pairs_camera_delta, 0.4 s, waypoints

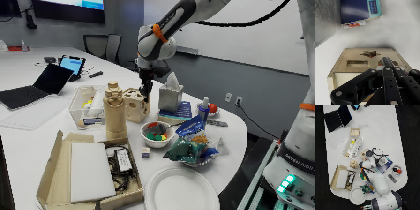R -60 -29 827, -6 90 43, -35 39 -85, 0. Camera 471, 6 -90 -44

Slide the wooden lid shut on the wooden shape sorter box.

position x=+32 y=-58 z=-40 rotation rx=-0.1 ry=+0.0 rz=+0.0 grip=+53
